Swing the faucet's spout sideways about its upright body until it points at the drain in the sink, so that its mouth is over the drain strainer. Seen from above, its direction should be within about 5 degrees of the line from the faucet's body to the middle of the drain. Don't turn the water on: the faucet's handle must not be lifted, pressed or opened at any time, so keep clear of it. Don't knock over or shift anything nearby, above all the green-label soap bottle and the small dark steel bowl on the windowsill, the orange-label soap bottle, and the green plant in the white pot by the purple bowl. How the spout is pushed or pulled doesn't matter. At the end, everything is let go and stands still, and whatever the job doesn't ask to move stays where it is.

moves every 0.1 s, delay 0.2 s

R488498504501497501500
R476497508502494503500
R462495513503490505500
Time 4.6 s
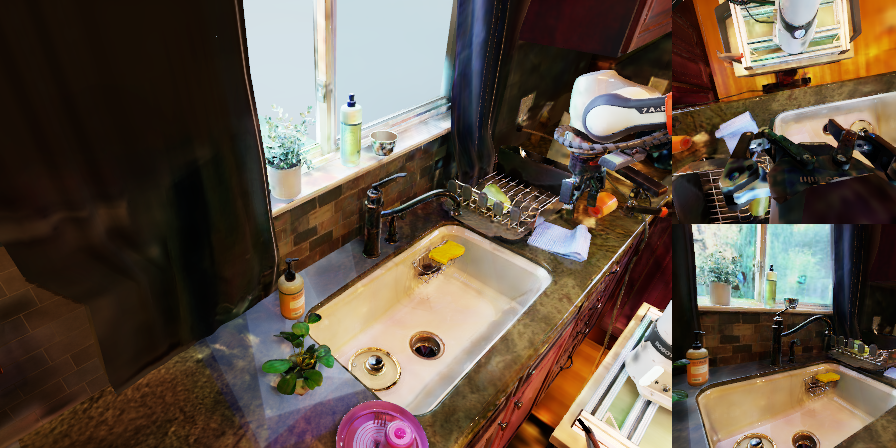C535 R657658483513597479415499447090e711565398

R452494515504487506500
R449494516503486506500
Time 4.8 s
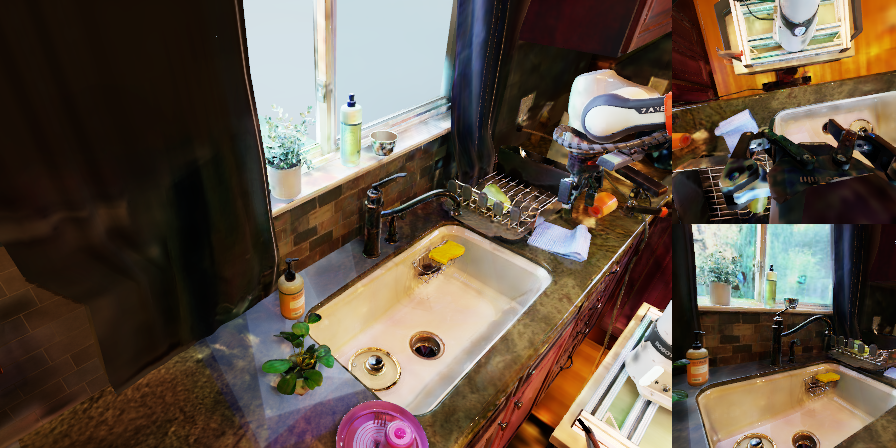C535 R654657484512598481417500444090e711565399

R448494516503486506500
R447494516502486507500
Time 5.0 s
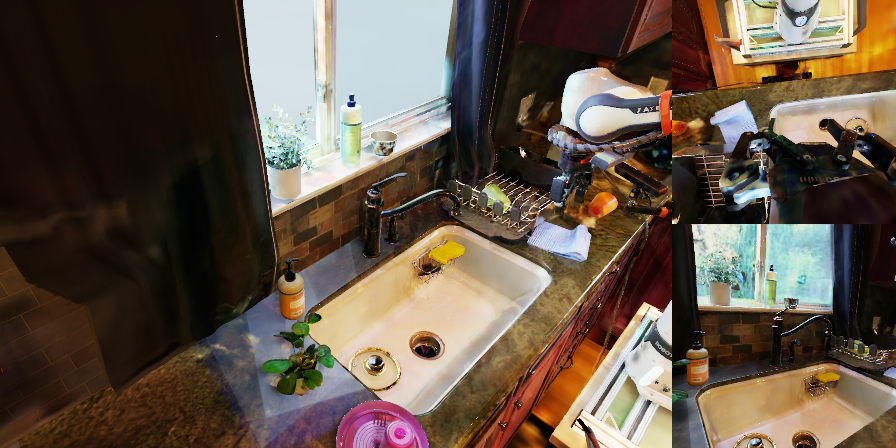C535 R647657487511598485421499439090e709564401

R449494516502487507500
R448495516502486507500
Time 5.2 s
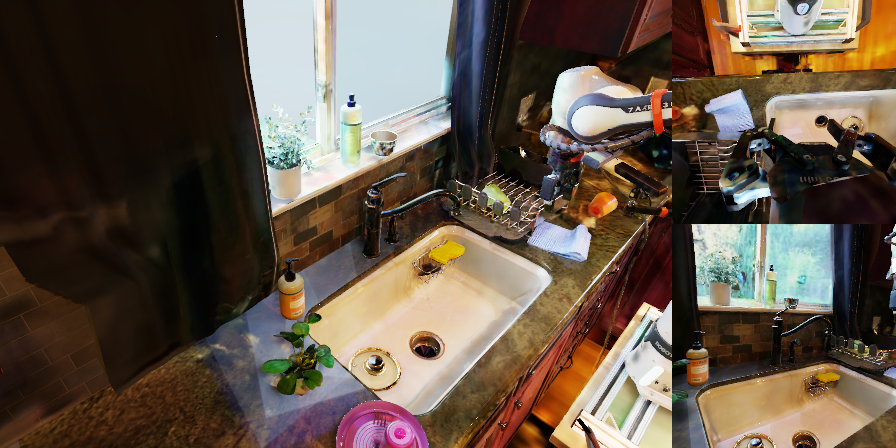C535 R641656489509599488425499434090e707563404

R448495516502486507500
R449496515502486507500
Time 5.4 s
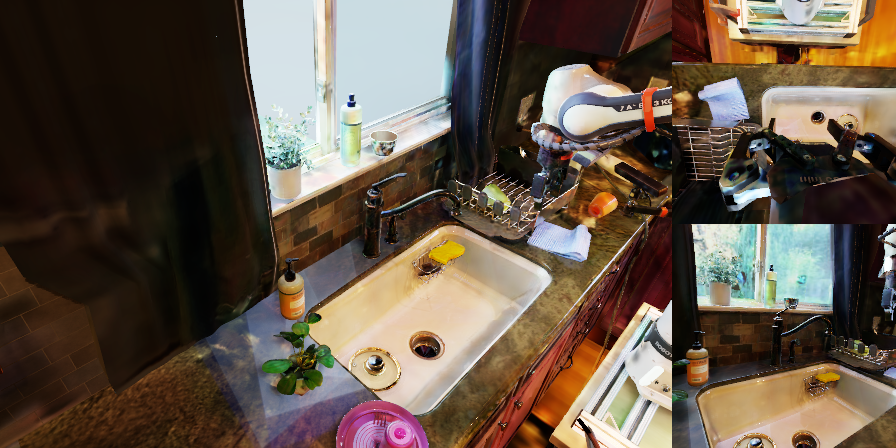C535 R634655491507599490429498430090e705563407

R448496515502486507500
R447497515503486507500
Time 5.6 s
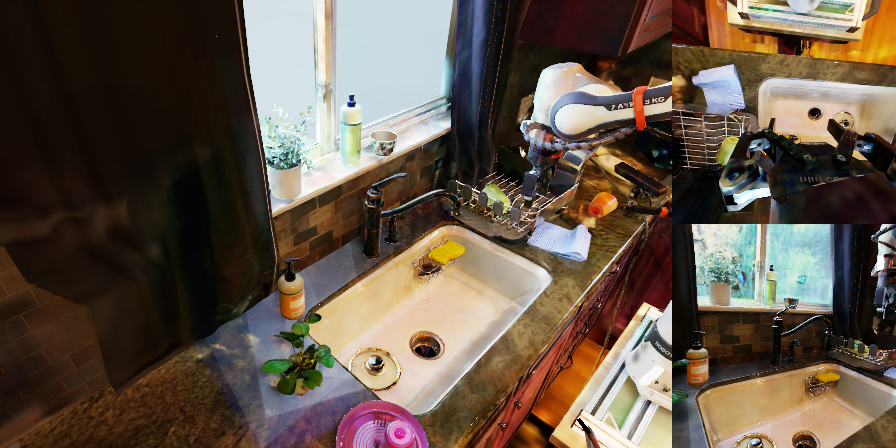C535 R627655493505600493434498425090e702562410

R448497514503487507500
R447499514503487507500
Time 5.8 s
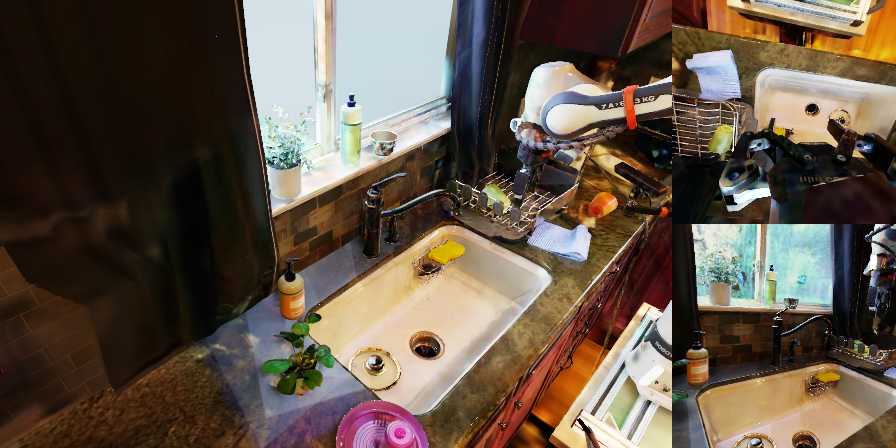C535 R620655496503600495439498421090e699562413

R447499514502486507500
R448500514502486507500
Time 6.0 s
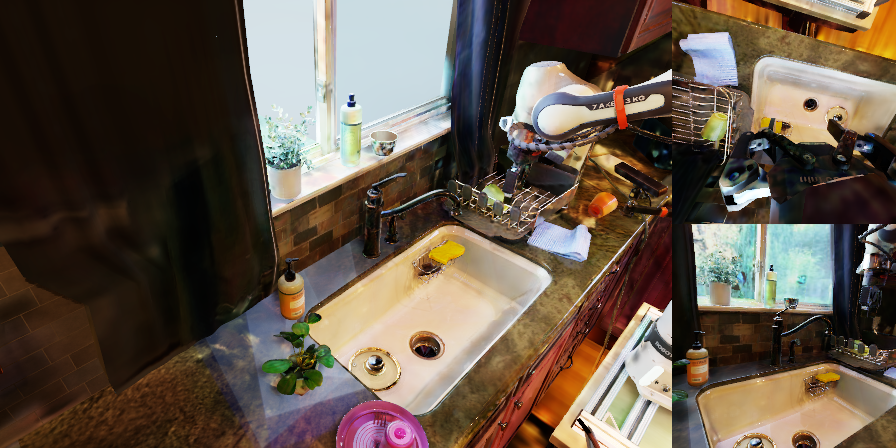C535 R614655498500600497444498417090e696562416

R448501514502486507500
R447503515502486507500
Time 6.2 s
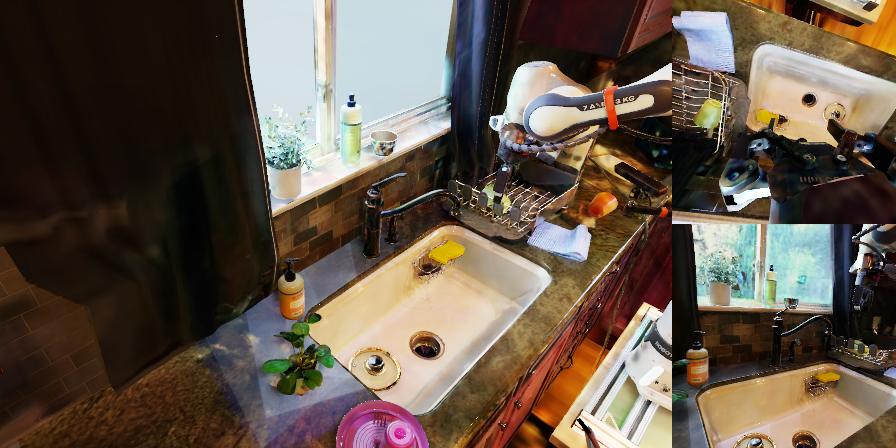C535 R607655500498600499449498414090e693562418

R448504514502486507500
R450505513502487507500
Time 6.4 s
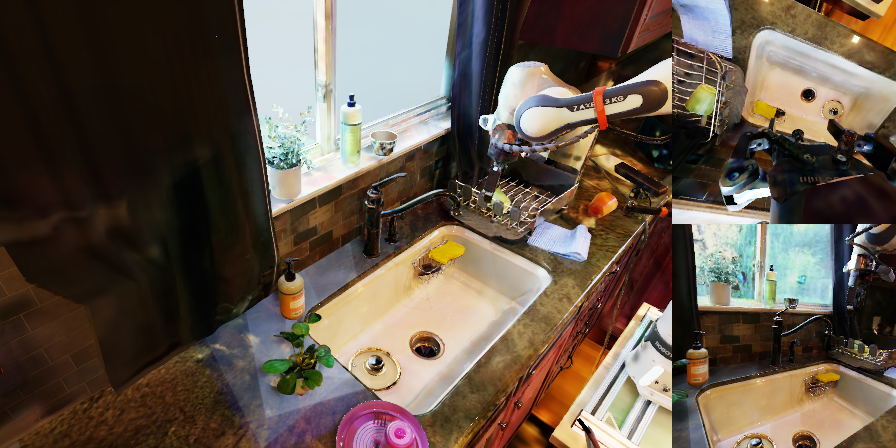C535 R600656502495600501455498411090e690563421

R454506511502488506500
R460505509502489506500
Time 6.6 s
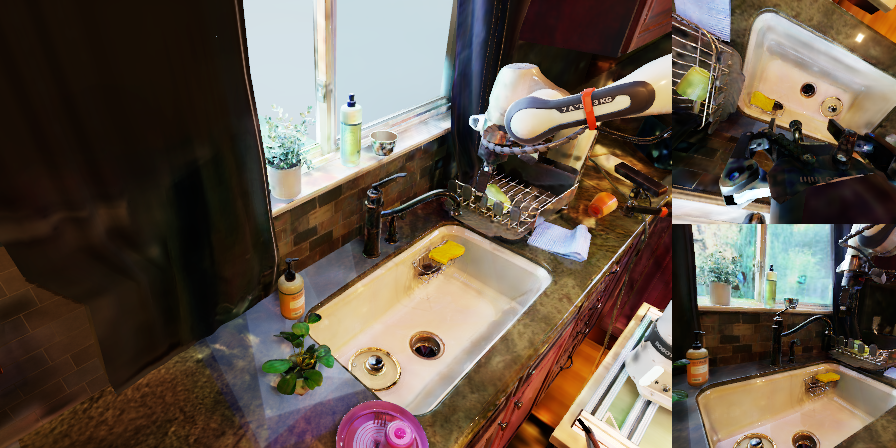C535 R593657504492600502460499408090e686563424

R466504507502491505500
R471502506501492505500
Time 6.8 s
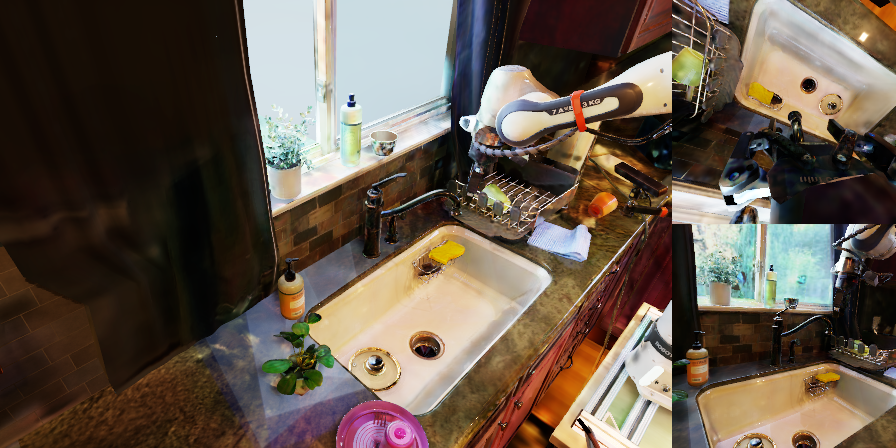C535 R588658506490599503465500406090e683564426

R479500503500494504500
R481500502500495504500
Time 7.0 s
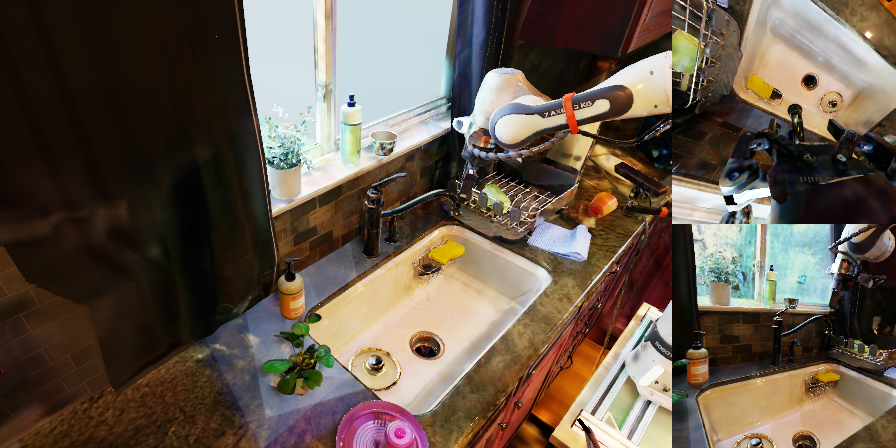C535 R584659507488599504468500405090e681565428

R483500501500495503500
R483500501500495503500
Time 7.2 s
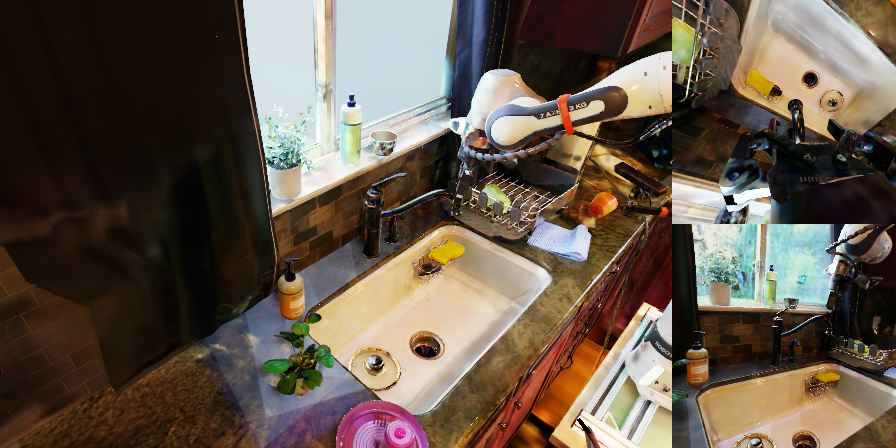C535 R583660507487599504470500405090e680565429

R483501501500495503500
R483501501500495504500
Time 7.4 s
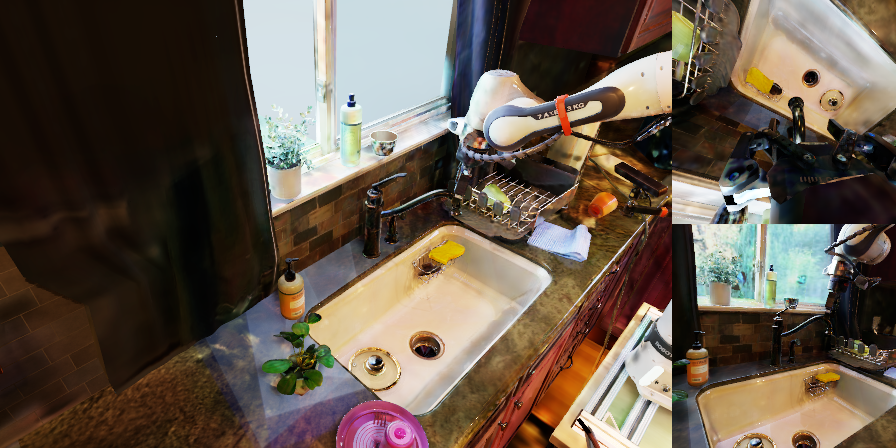C535 R581660508487599505471501404090e679565429

R483502501500496504500
R486501500500496503500
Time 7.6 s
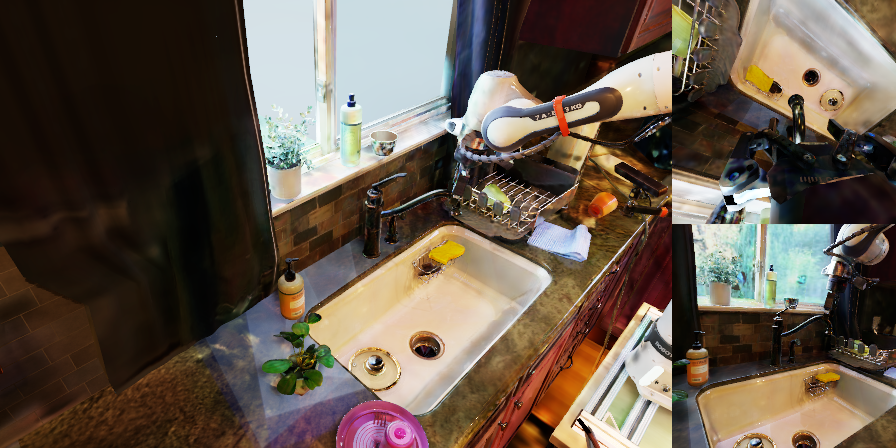C535 R580661508486599505473501404090e678566430

R489499500499497503500
R491498499499497502500
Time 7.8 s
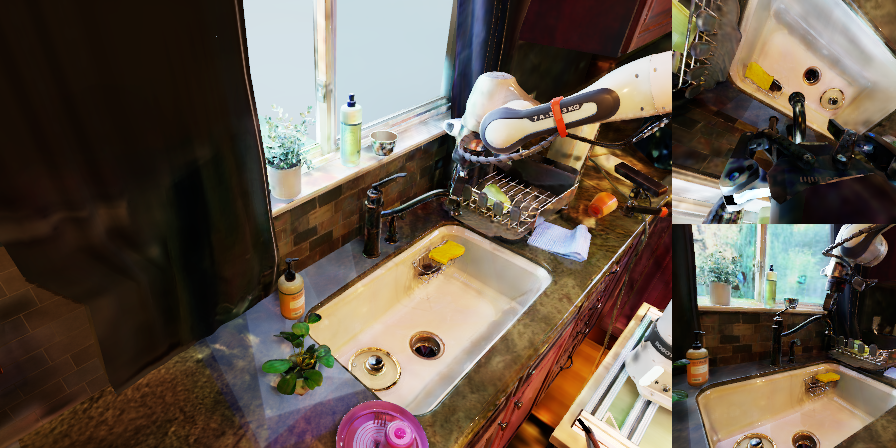C535 R579661508485599505474501404090e678566430

R492497499499498502500
R492497499499498502500
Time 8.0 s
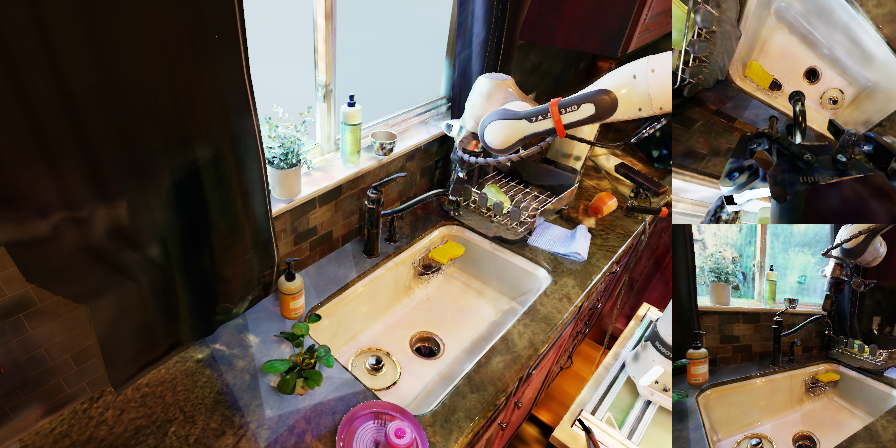C535 R578662508485599505474501403090e677566431

R493497499499498502500
R494497499
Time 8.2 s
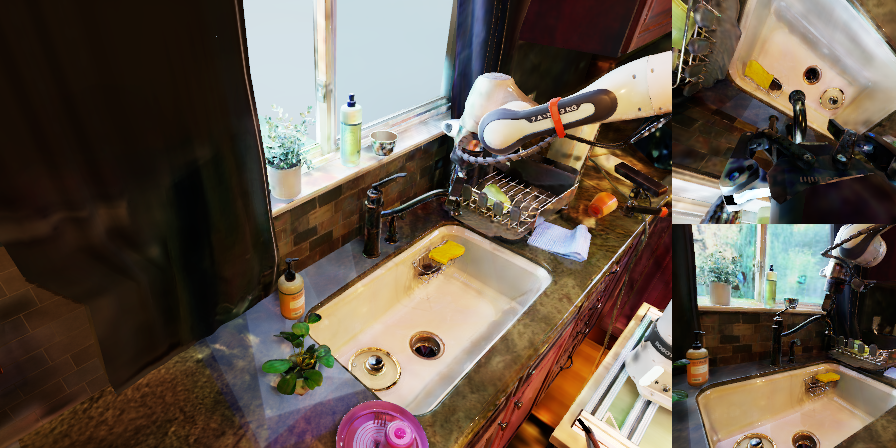C535 R578661508485599505474501403090e677566431

R496499499
R498500499
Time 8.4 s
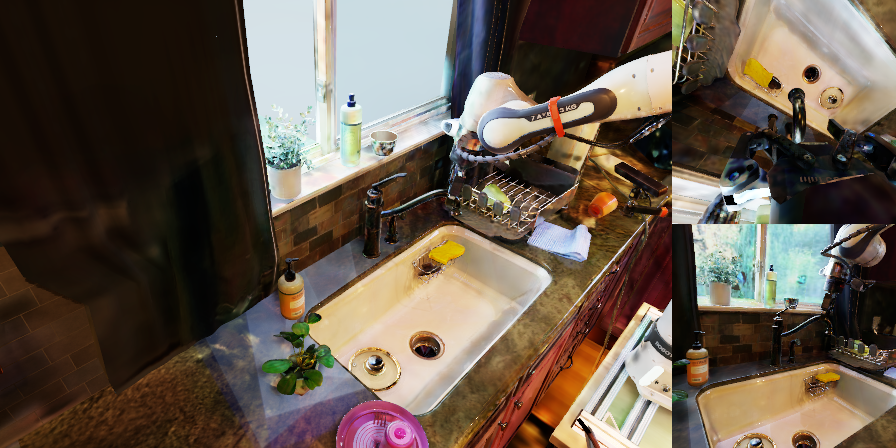C535 R577661508484599504475500403090e677566431

hold
hold
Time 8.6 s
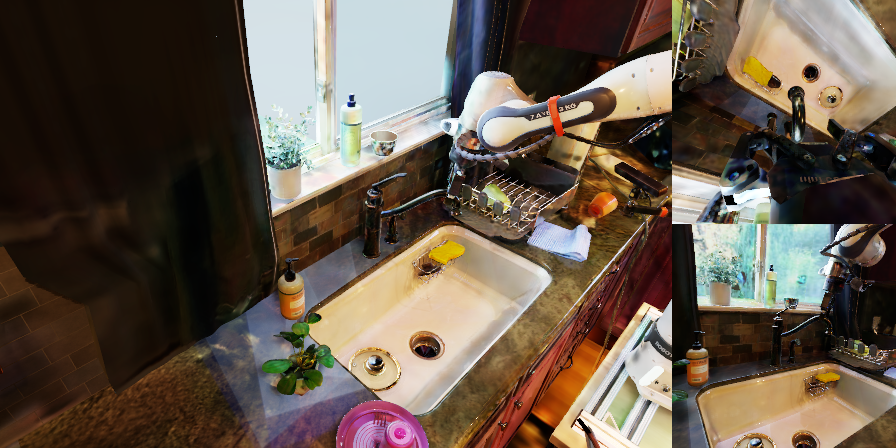C535 R576661508483599504476500403090e677566431

hold
hold
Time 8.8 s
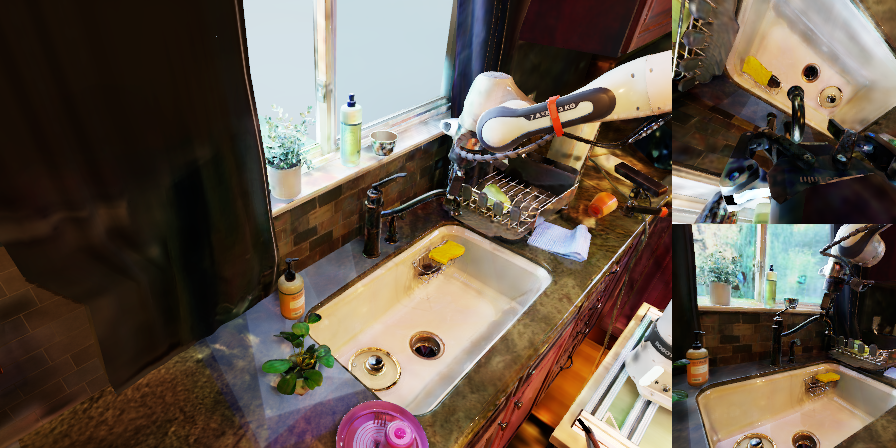C535 R576661508483599504476500403090e677566431

R502499504500500500476
R503499508500500500476
R503500508500500500460
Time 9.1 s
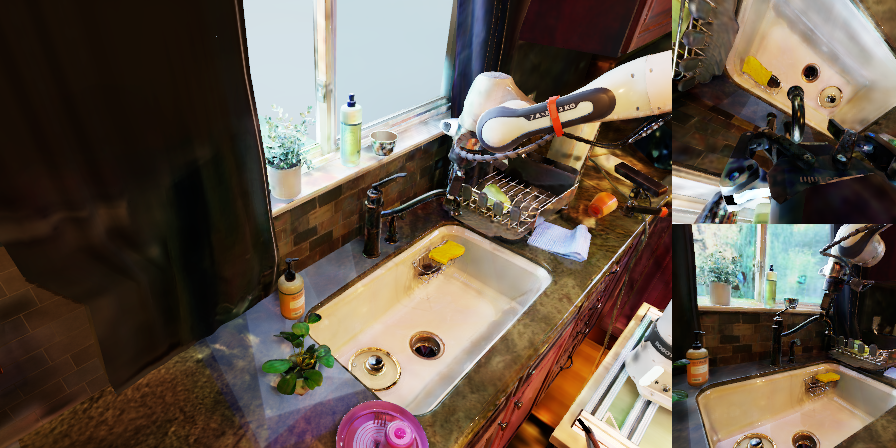C535 R576661508483599504476500403089e677566431

R503500508500500500460
R503501506500500500460
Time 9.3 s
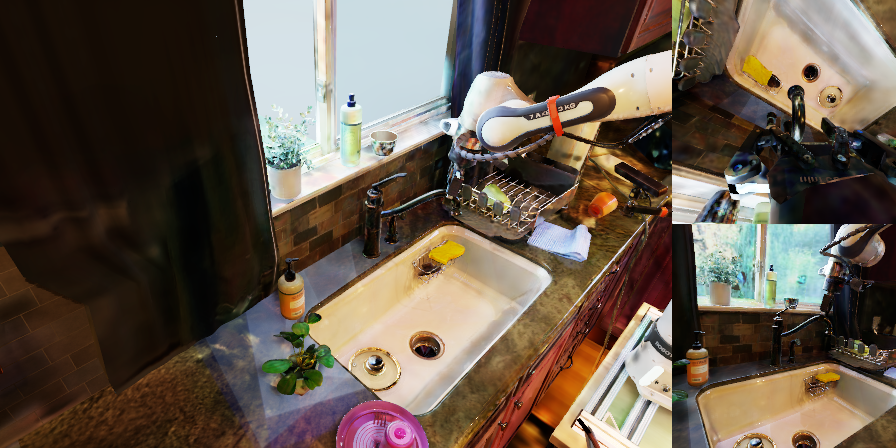C535 R576661509483598504476500403066e677566431

R503500504500500500460
R503500504500500500465
